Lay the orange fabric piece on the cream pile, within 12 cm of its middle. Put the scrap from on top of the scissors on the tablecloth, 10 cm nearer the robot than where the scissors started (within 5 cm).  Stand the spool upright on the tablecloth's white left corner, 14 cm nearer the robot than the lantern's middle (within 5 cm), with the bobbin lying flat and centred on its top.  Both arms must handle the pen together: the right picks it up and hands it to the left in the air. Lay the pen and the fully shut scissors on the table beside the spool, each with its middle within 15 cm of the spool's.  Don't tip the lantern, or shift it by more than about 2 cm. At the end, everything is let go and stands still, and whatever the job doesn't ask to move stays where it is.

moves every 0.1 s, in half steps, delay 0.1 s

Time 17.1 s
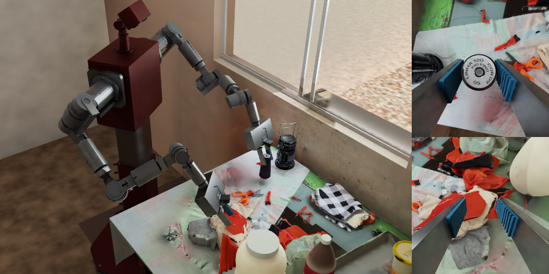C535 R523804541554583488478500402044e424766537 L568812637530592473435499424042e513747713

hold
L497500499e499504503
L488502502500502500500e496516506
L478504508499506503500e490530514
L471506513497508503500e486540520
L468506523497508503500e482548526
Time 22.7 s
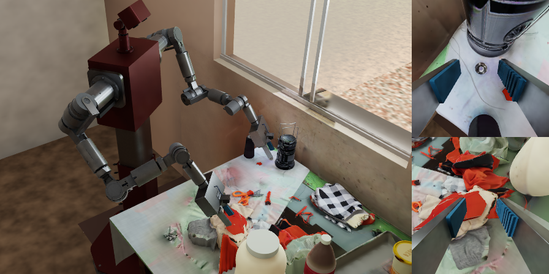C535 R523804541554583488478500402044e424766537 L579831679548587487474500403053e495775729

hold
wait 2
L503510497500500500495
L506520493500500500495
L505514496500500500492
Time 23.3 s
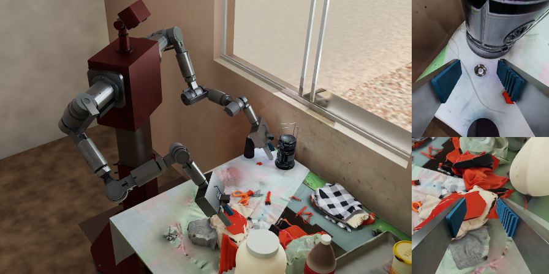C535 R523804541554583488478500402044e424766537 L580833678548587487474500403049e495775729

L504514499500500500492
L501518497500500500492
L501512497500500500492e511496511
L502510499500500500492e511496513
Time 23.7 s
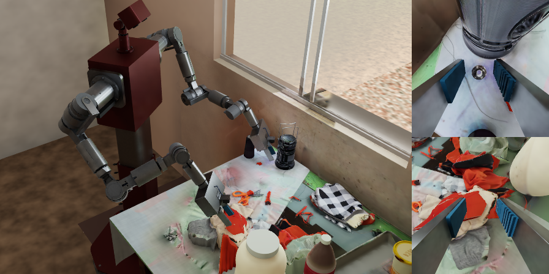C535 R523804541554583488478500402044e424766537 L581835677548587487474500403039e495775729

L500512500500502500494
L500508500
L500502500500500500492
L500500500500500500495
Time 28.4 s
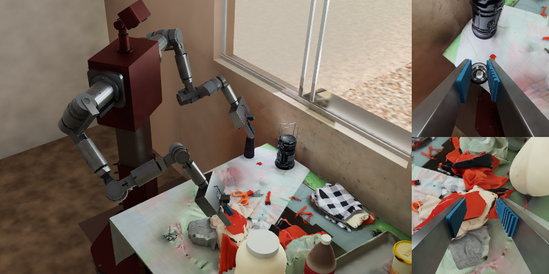C535 R523804541554583488478500402044e424766537 L556808683548587488475500403021e490780734

L500508500498498501514
L500502500498498501512
hold
hold
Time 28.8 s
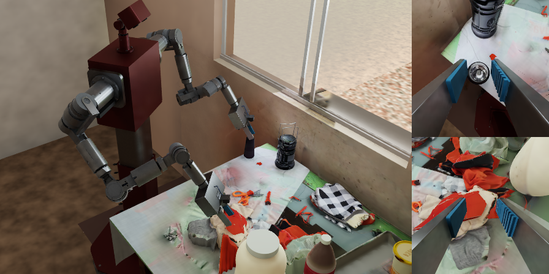C535 R523804541554583488478500402044e424766537 L556809683548587488476500403033e490780734

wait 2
L500488500
L500476500
L500478500
L500478500
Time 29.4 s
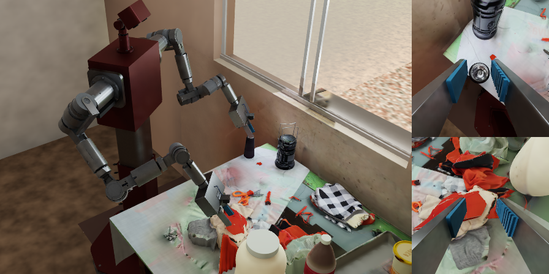C535 R523804541554583488478500402044e424766537 L556806683548587488476500403033e491779734

L500474500
L500480500
L500492500
hold
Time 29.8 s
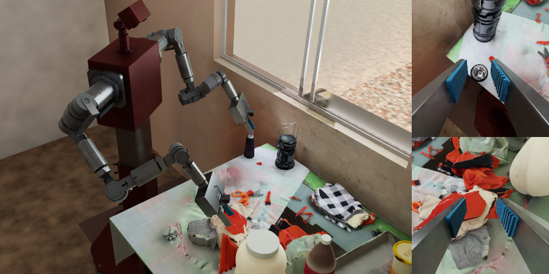C535 R523804541554583488478500402044e424766537 L556802683548587488477499403033e493778732

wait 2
R505502509e501500502
R520508531499496496500e509498507
R537516554498490494500e519496512
R551522581500486494500e531492520
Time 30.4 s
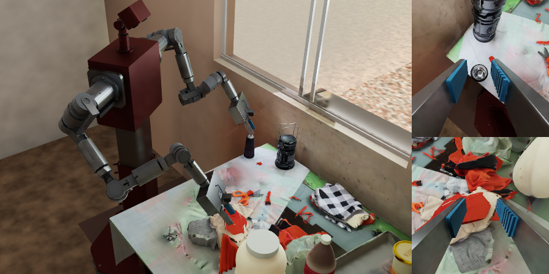C535 R526806546556582489480500402044e426765538 L556802683548587488476500403033e493778732

R561528606499484492500e540490528
R562534622498480490500e544486533
R559536630498476488500e546484536
R555536635496474489500e547482540
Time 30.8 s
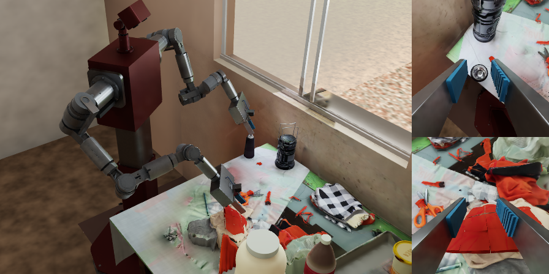C535 R539813569562578496493501400044e434763544 L556802683548587488476500403033e493778732

R546540635496472489500e548478544
R535540628496472489500e544478543
R524536617495472491500e540480545
R518530600497474491500e534480541
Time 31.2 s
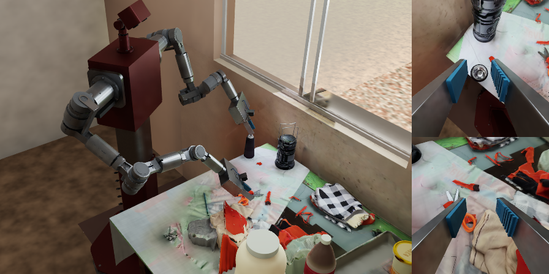C535 R548821597568573507513497401044e444758553 L556802683548587488476500403033e493778732

R512528583497476493500e528482536
R507524566496480495500e523486532
R504516545497486497500e516490526
R501510525497490497500e509494514
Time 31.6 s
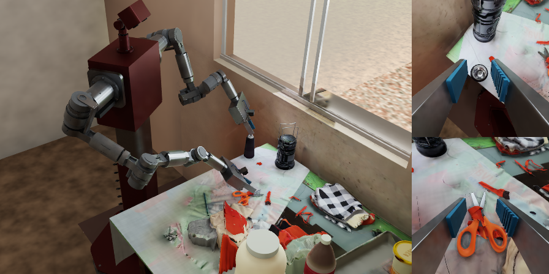C535 R550827613569570516529494404044e449755560 L556802683548587488476500403033e493778732

R501504508e504498505
hold
hold
hold
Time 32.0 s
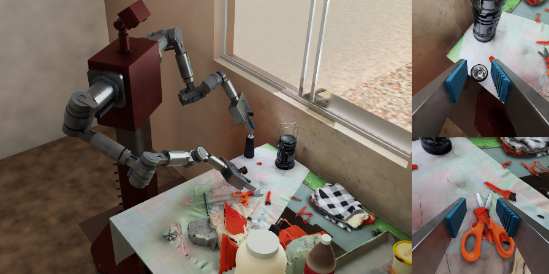C535 R550828615569570518531493405044e450754562 L556802683548587488476500403033e493778732

hold
R503510501
R504518500
R504516500
R503516501
R502516499e489522517
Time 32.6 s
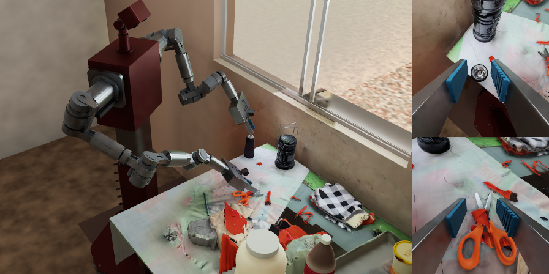C535 R552831615570569518531493405044e450756564 L556802683548587488476500403033e493778732

R502516499e487522518
R501514502
R499512503
R499510503
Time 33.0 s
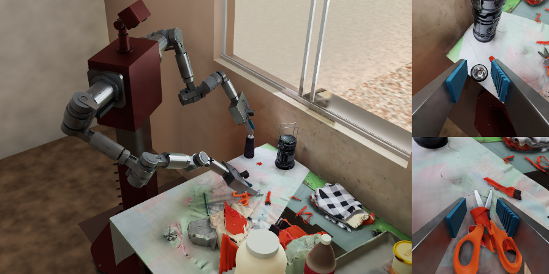C535 R552833615570569518531493405044e448759567 L556802683548587488476500403033e493778732

R500506500500500500495
R500500500500500500495
R500500500500500500493
R500500500500500500493
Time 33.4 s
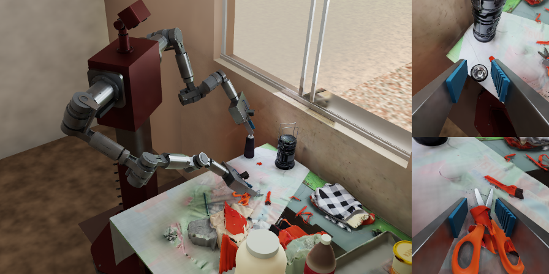C535 R552834615570569518531493405039e448759567 L556802683548587488476500403033e493778732

R500500500500500500493
R500500500500500500493
R500500500500500500493
R500500500500500500493
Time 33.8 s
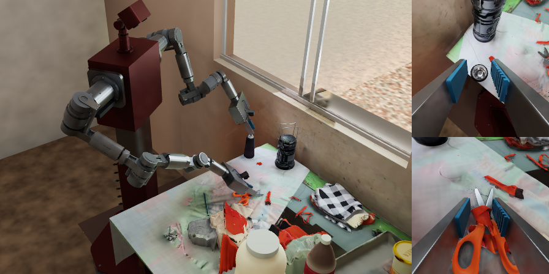C535 R552834615570569518531493405032e448759567 L556802683548587488476500403033e493778732

R500500500500500500493
R500500500500500500495
R500500500500500500506
R500488500
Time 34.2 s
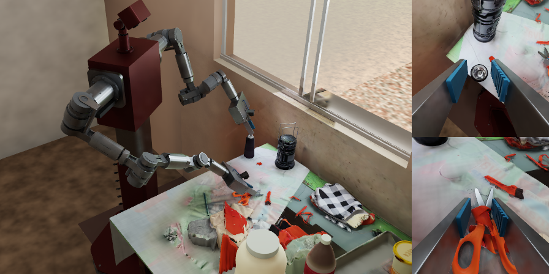C535 R552834615570569518531493405030e448759567 L556802683548587488476500403033e493778732

R500476500
R502472499
R499478498e495504493
R499488498e494508500
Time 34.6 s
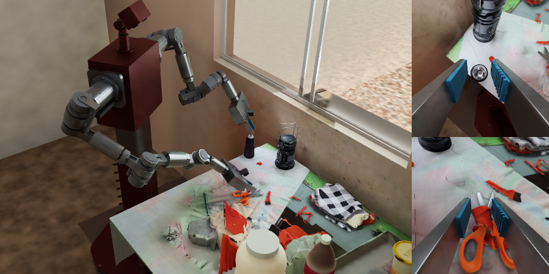C535 R552829616570569518532492405030e449758565 L556802683548587488476500403033e493778732

hold
hold
hold
R493502503e500498500
R476506511499500503500e499500492
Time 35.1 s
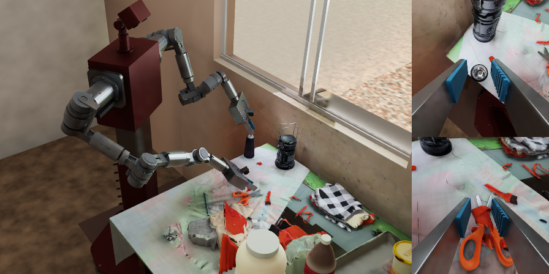C535 R551829616570569518532493405030e448758564 L556802683548587488476500403033e493778732

R454508519495498504500e494502483
R434508523e490504474
R424506526e486504469
R422500525e487504471
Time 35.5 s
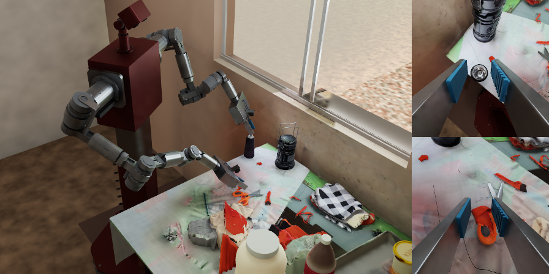C535 R540830621569571517532492406030e447759561 L556802683548587488476500403033e493778732

R427494521501500497500e488502473
R440490518503502497500e490502478
R465494509e493502488
R488498502e498500494
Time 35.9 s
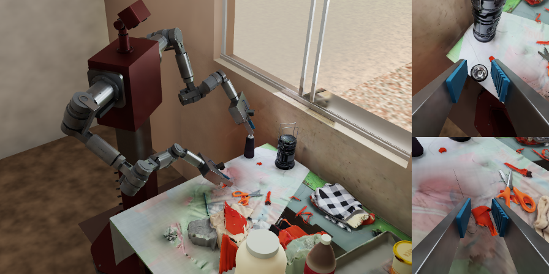C535 R526829625570570518532493405030e444759556 L556802683548587488476500403033e493778732

hold
hold
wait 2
R499510498
R499520498
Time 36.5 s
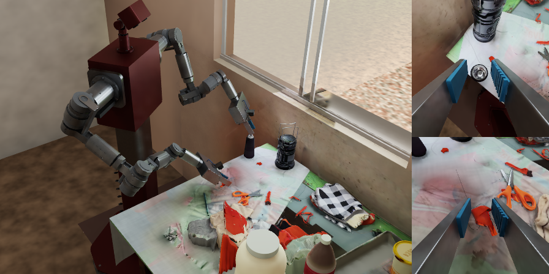C535 R526829625570570517531492405030e444760556 L556802683548587488476500403033e493778732

R499516498
R499516498e484520502
R500518500e481524505
R498514501
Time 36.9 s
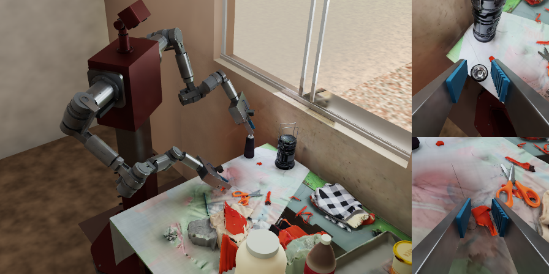C535 R526834623570570517531492405030e442762556 L556802683548587488476500403033e493778732

R498512501
R498514501
R498508501
R500502500502500499514
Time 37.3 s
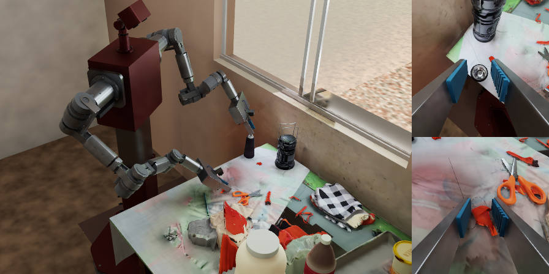C535 R526836623570570517531492405030e440764557 L556802683548587488476500403033e493778732

R500500500502500499510
hold
hold
hold
